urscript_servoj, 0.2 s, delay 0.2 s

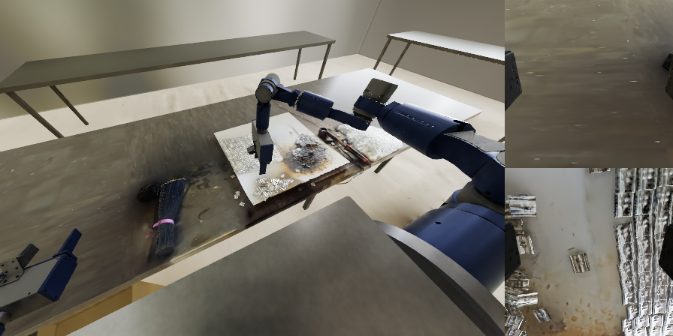R joints -15 66 22 -73 73 101 -31, 519 -255 74, 0 0 -100, 97 -25 0, 85. L joints -71 -12 166 -153 76 83 -104, 450 398 135, 93 0 -36, -1 -100 -1, 86. Torso joints 557. Base. Head -25 50. Camera 114 -28 594, 58 -28 -76, -42 -91 0
servoj([-0.2537, 1.1592, 0.3788, -1.2708, 1.2661, 1.7546, -0.5364]) # right
rq_move(2) # right
servoj([-1.2329, -0.2115, 2.8902, -2.6641, 1.3223, 1.4491, -1.8083]) # left
rq_move(0) # left
set_torso([0.557])
set_base([0.000, 0.000, 0.0000])
set_head([-0.4351, 0.8705])

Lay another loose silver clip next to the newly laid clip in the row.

servoj([-0.2671, 0.9747, 0.3787, -1.4448, 1.3205, 1.7573, -0.4531]) # right
rq_move(0) # right
set_base([0.000, 0.000, -0.0002])
set_head([-0.4346, 0.8680])
